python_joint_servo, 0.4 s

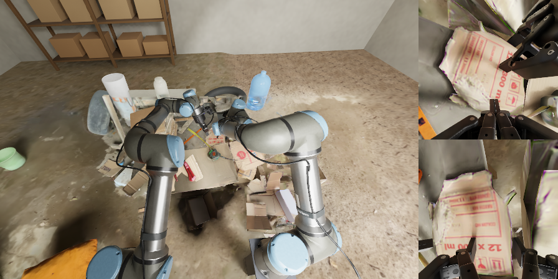R joints -74 -131 -86 -47 106 24, 710 -167 8, 4 28 -96, -13 -95 -28, 59. L joints -100 -147 -47 -88 69 59, 726 -65 39, -26 -34 -90, -88 -31 37, 0. Camera -63 -51 897, 65 -2 -76, -6 -100 -2
right.servo_j([-1.293, -2.293, -1.499, -0.820, 1.855, 0.423])
right.gripper.move(0.059)
left.servo_j([-1.753, -2.571, -0.827, -1.528, 1.211, 1.038])
left.gripper.move(0.000)

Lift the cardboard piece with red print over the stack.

right.servo_j([-1.328, -2.310, -1.525, -0.742, 1.964, 0.400])
left.servo_j([-1.749, -2.579, -0.852, -1.498, 1.213, 1.044])
